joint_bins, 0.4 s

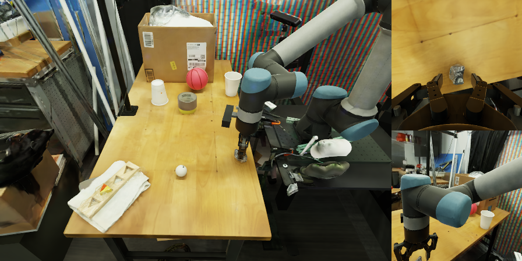R joints -163 -87 121 -124 -90 30, 388 261 51, 0 0 -100, -22 -98 0, 56. Camera 530 811 627, 4 -75 -66, -100 -4 0

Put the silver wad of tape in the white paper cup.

128 128 128 128 128 128 167
